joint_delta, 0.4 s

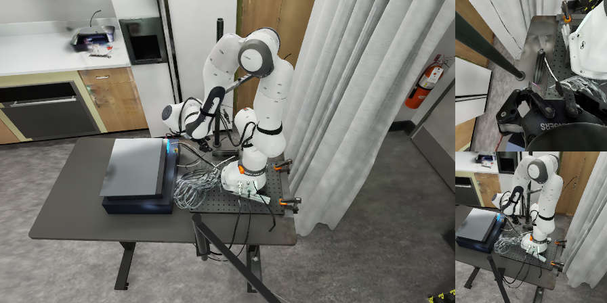R joints -145 -11 -56 -160 -39 122 1, -222 152 123, 46 24 -85, 23 -96 -15, 64. Camera -116 -743 1155, -1 64 -77, 100 2 0

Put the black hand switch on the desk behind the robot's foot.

R506547479486493543529499
